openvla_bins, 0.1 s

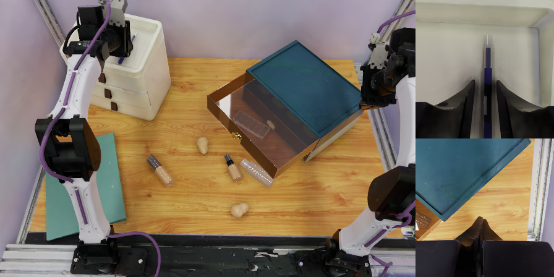R 410 -90 855, 4 4 100, 100 7 -4, 0. L -248 -287 983, 22 -48 85, 97 22 -13, 25. Camera 960, 0 -51 -86

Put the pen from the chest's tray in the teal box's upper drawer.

128 128 128 128 128 128 0 128 128 128 128 128 128 39
